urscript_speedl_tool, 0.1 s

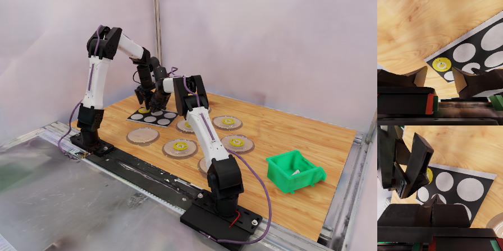R -164 580 1201, -28 65 70, 89 45 -7, 0. L -219 586 1278, 13 98 11, 58 2 -81, 73. Camera 621, 0 49 87, 100 0 0

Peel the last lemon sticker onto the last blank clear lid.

speedl(in_tool([0.005, -0.001, -0.003, 0.00, 0.00, 0.00]), a=5) # right
rq_move(254) # right
speedl(in_tool([0.000, 0.000, 0.000, 0.00, 0.00, 0.00]), a=5) # left
rq_move(37) # left
